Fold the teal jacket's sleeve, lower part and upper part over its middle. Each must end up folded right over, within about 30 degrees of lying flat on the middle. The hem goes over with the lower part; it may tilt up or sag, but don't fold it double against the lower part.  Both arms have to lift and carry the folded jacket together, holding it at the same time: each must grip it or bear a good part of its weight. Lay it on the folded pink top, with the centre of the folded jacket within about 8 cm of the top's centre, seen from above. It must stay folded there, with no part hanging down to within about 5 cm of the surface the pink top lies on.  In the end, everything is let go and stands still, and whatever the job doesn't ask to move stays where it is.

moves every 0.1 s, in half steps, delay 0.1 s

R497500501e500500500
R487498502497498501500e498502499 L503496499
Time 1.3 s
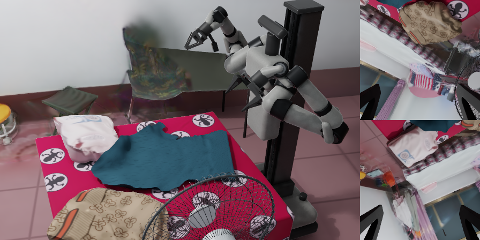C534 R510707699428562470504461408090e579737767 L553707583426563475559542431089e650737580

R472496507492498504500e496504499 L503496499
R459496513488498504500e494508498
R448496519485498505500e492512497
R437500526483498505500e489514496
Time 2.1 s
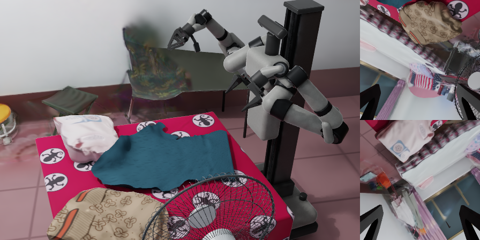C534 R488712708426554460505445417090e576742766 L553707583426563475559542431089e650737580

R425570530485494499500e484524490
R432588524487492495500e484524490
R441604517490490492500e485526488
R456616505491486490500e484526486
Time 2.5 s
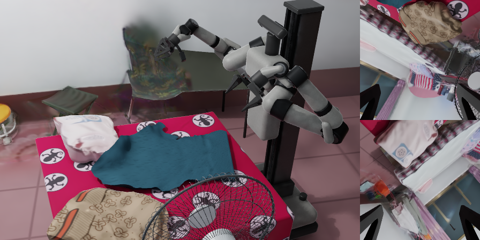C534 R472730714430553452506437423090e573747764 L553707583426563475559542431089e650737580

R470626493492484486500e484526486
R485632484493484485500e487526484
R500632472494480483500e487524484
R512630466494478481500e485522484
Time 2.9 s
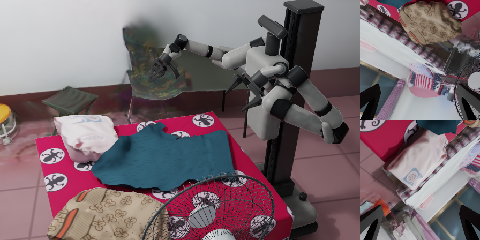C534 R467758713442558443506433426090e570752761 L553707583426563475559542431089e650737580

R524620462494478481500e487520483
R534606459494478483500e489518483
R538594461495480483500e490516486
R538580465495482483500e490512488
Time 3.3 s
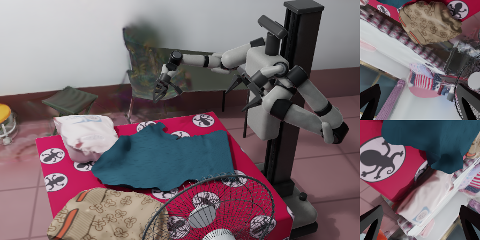C534 R472785706460563433506429429090e568756758 L553707583426563475559542431089e650737580

R534560470496484488500e491510488
R526540475497488490500e493508491
R517518483498492495500e493504495
R505502493e496500499
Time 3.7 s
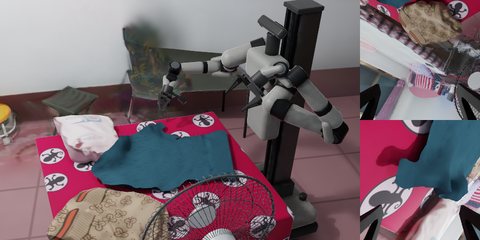C534 R479798701472565429506428431090e568758756 L553707583426563475559542431089e650737580

R501496496
R501494498
R501496496
R502496494
R501496496
R501496496
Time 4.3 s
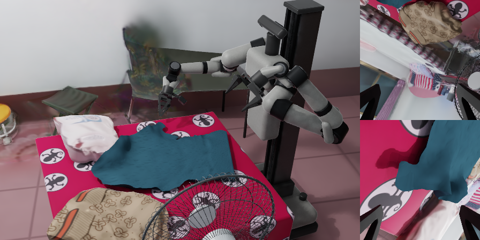C534 R479798700472565429506428431090e567758756 L553707583426563475559542431089e650737580

hold
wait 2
R502516494
R502534490
R501542485
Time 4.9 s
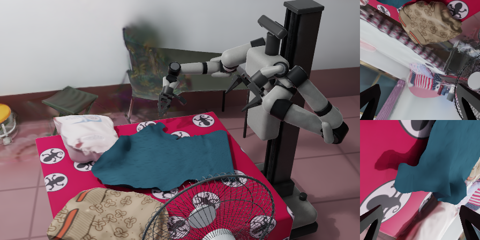C534 R480799699474565429508428431090e567759756 L553707583426563475559542431089e650737580

R497538484
R493524485
R494516487
R493508485
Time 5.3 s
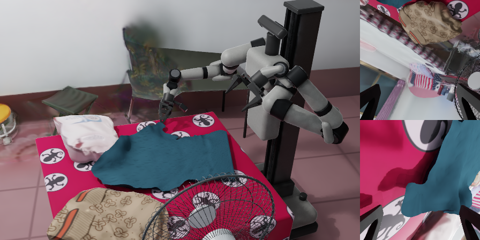C534 R480807696474565428507427432090e567761753 L553707583426563475559542431089e650737580

R494504481
R495502485
R493500489
R494500487
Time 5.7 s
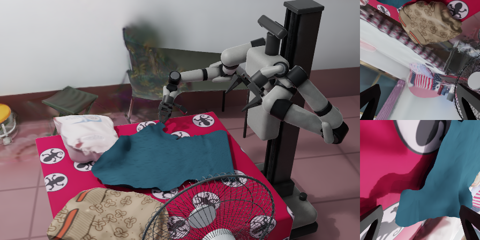C534 R480808693474565428507427432090e567762752 L553707583426563475559542431089e650737580

R497500486
R498500489
R495500490
R497498486
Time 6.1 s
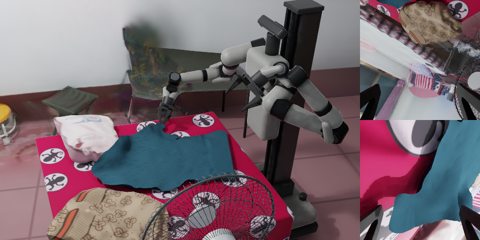C534 R480808690474565429507427432090e566763751 L553707583426563475559542431089e650737580

R495498490
R498496493
R497496497
R496498499
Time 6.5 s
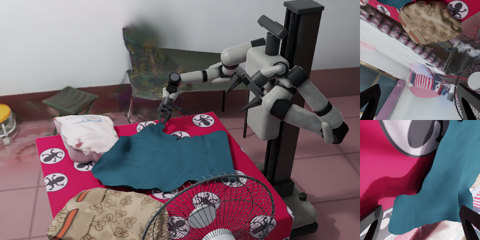C534 R480808689474565429507428431090e566763751 L553707583426563475559542431089e650737580

R496498499
hold
hold
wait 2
R500488500 L498508499501504498472
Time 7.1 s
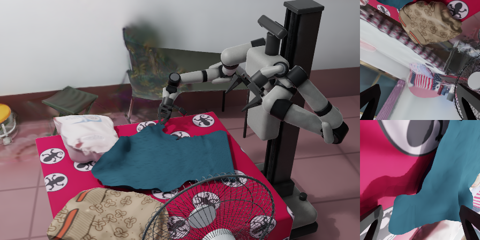C534 R479808689473565429507427431090e566763751 L553707583426563475559542431089e650737580

R500480500503498499500 L496518499502506494472
R503466499504496499500 L493528495505512491485
R499456502508496501500 L491540495509516488500
R500450500509494499500 L489542496509516488500e492506493
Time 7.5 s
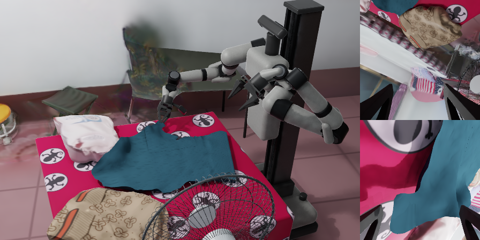C534 R479804688474565429506428431090e565762752 L553710583428566479557540429059e650737580

R503452499509494499500 L490542498507516488500e492504493
R501452496509494499500 L490538498506516489500
R502454494509496499500 L491538495506516489500
R503454492508496501500 L491544497507518488500
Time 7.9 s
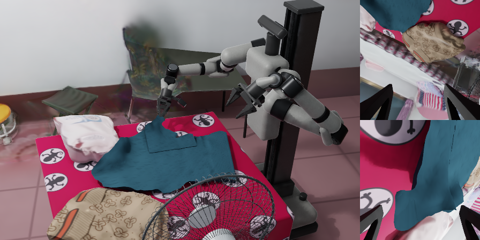C534 R479794686477569431507431428090e562757755 L551719582432573491552540424059e649737578

R504456489508496501500 L491542497507516488500
R504458484511496500500 L491542497507516488500
R504458482513494500500 L492544497507516488500
R506460479518492502500 L492544497507516488500
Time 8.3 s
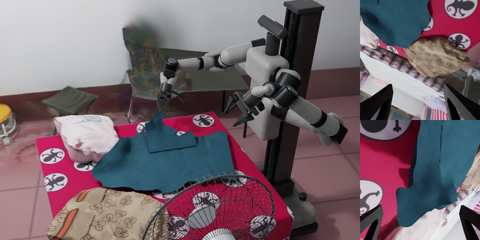C534 R480785683479572434508434425090e559751758 L550727582438578502546539420059e648736576

R506464477522494504500 L494544498507516488500
R508462473524494504500 L494544498507516488500
R510464474525492503500 L496544499507518488500
R510466472523492502500 L496544499507518488500
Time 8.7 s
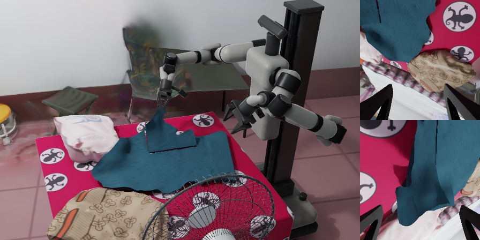C534 R481777678480581445512446417090e553742760 L549735581446583513540539417059e646734574

R509466469522492504500 L496544501507516488500
R510468467522494504500 L497544501507516488500
R509466465522494504500 L499544502507516488500
R509468463522492504500 L500544500507516488500
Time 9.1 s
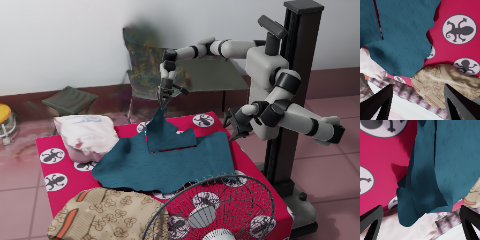C534 R483772672482589458516461410090e546733758 L549743581455586522533540414059e643731571

R509468458520494503500 L502546501505518487500
R508472456520494503500 L502546501505516487500e476494483
R508476456521494506500 L501544503507516486500e474494484
R508478454523494506500 L502538501507512492500
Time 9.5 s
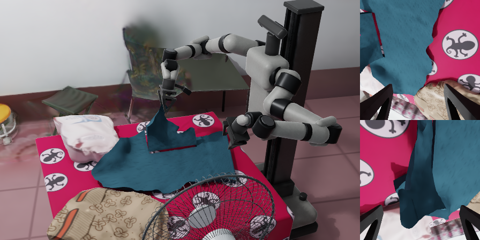C534 R486767664482594473521477405090e538729751 L550753582467589532527542413059e639730569

R508482454523496506500e460464453 L503538499508508495500
R508486454523496506500e462456452 L506546502514502497500
R508488454524494504500 L508552503516498497500
R509492452524494504500 L509548505517496500500
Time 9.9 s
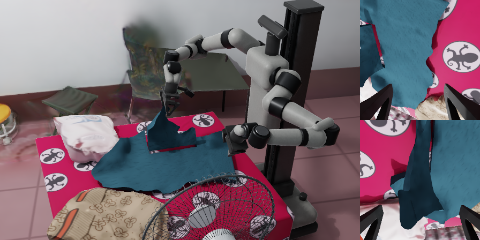C534 R488764655479597490525495403090e530723742 L550762582472587539526547415059e637730567

R510494450522496504500e468456437 L510546508517498500500
R510496444528494506500e468416424 L510546508518498498500
R504486436530494511500 L511544506518496498500
R500480449516494510500 L506524502511498500500
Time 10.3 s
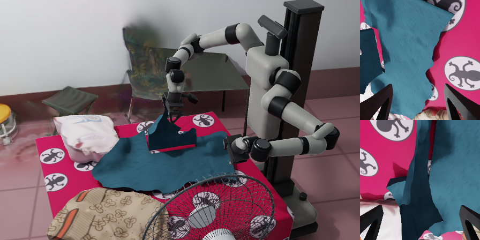C534 R492766646479597509529515405090e524714728 L553772583473583549528556422059e639736569

R506490449516492508500e490446428 L508526503512498502500
R508510450524494504500e496438407 L509536505515498501500
R509502452515494505500 L509532505511496498500
R514496439511492506500 L509528505511498500500
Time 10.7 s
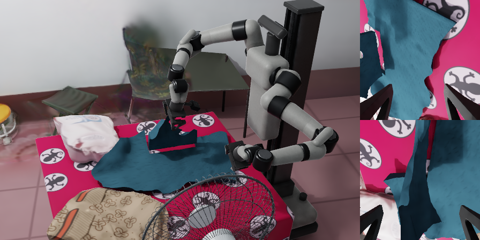C534 R494767636475594523532530410090e522704711 L555778584472578556530562428059e639741571

R512516445518496504500e508476409 L511534506515498501500
R513518458514496503500 L511530506513496498500
R517514449506492502500 L512530509513496498500e505512508
R508522443505496504500e513496428 L514534509515498499500
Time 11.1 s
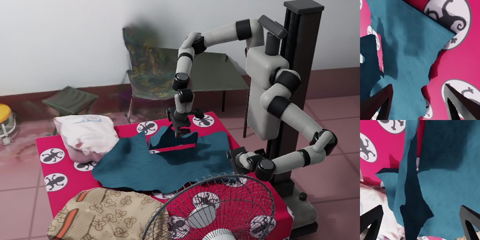C534 R497770626471591530535539415090e523700696 L556784585471574561531568433059e640746574

R507522458505496504500e516486438 L512530507510498497500
R516526455505492504500 L514530507511498498500
R512530449508496503500 L517540511515498499500
R509528463508496503500 L516534510511498498500
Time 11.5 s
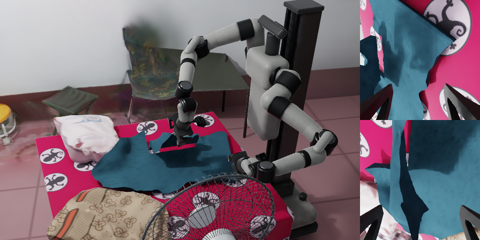C534 R498774618468589533535544417090e525699685 L558790586470569566532572438059e641747574

R515526471504494499500e522494453 L517532511514498497500
R506524479504496501500e526486452 L517538512518498498500
R506514460 L517538511516498497500
R516504438 L513526511511498498500
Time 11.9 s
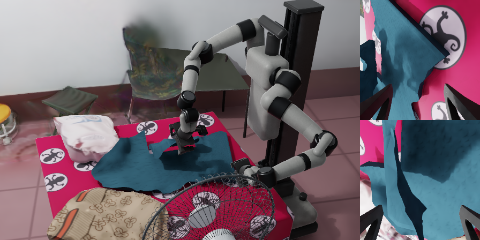C534 R500780612466587537536548420090e529700675 L562797587470563572534577446059e642749576

R516476457 L507514505
R509452488e521458484 L505508504
R493432508496502499500e512434509 L503502503e506478489
R483422513491506501500 L503502503e505472485
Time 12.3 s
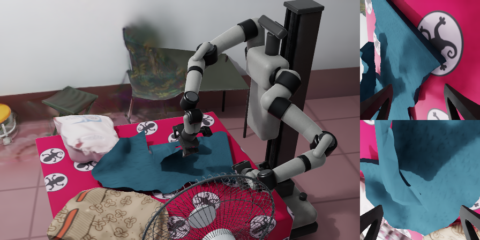C534 R504774605468588535538546420090e533698669 L563799588470561574535579449059e642751577

R486450514492504499500 L507506505
R483458530490506498500
R484460543488506498500e504440546
R479462539492506499500e514440533 Le502476488
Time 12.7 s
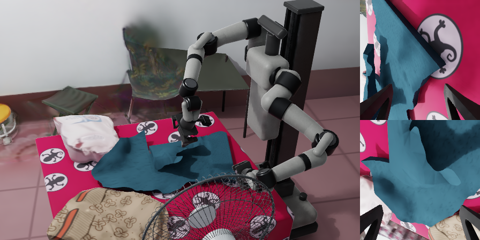C534 R503764608470591530537540416090e533688674 L563800589471561574536578449059e643748576

R473470539493506502500 Le501474485
R485480535492504499500
R486486539494504498500
R483488534494504498500
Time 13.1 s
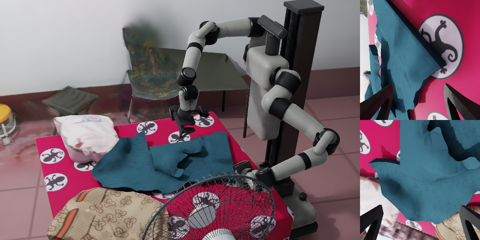C534 R501759614471592527535536414090e535680680 L563800589471560574536579450059e643746574

R487490525e508478520
R491492520496502499500e510478512
R492492516
R492492516496502501500
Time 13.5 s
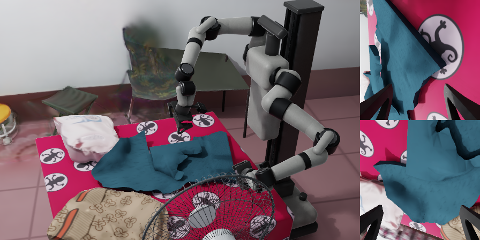C534 R499758620472593525534534412090e535676685 L563800589471560574536579450059e643745574

R493494519
R491494518496502499500
R491494514
R494498511
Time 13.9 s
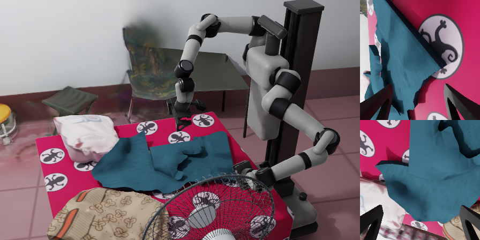C534 R498756622472593523533532411090e536675687 L563800589471560574536579450059e643745574

R498500506
hold
R497498503
R497498503
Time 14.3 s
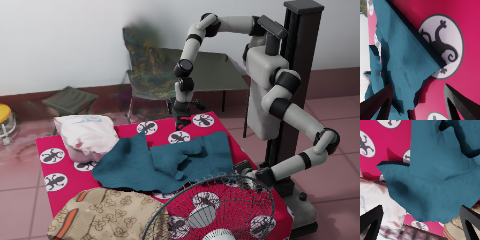C534 R498756623473593523533532411090e536674688 L563800589471560574536579450059e643745574

R497498503
hold
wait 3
R503502497e497502501
R510506491496498494500e495508502
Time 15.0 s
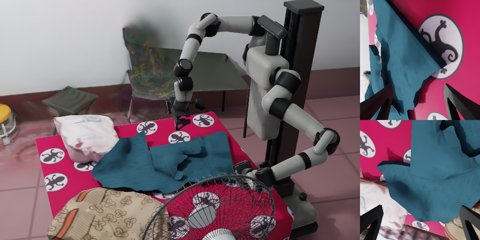C534 R497756623473593523533531411090e535675689 L563800589471560574536579450059e643745574

R520514482491496488500e488516504
R533518469485494484500e480526508
R542522460482494479500e474534512
R549522454477492475500e470544512
